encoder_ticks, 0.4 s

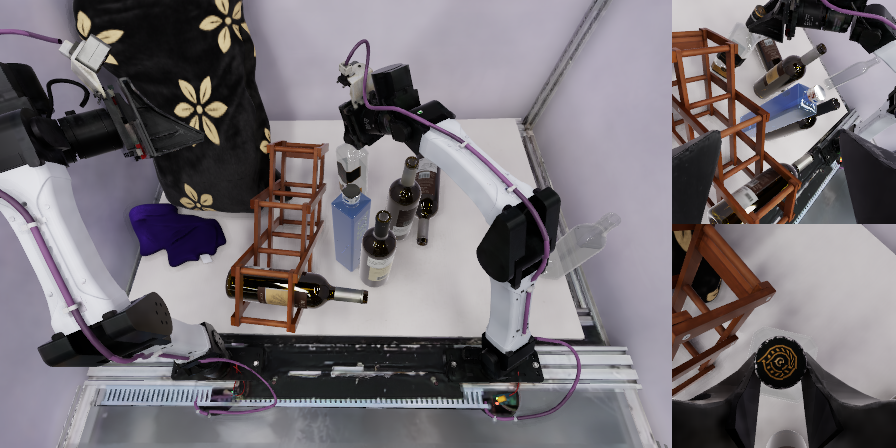R joints 30 116 113 -32 -11 -7, 470 1 248, 60 58 -56, 68 -73 -1, 29. L joints 25 84 118 -81 69 7, 275 263 453, 61 -75 -25, -50 -62 61, 84. Camera -112 13 853, 49 3 -87, 1 -100 -3
2387,3364,3336,1685,1927,1970,29,2336,3005,3391,1127,2839,2122,84

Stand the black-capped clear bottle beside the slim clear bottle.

2381,3346,3349,1717,1917,1968,0,2336,3005,3391,1127,2839,2122,84
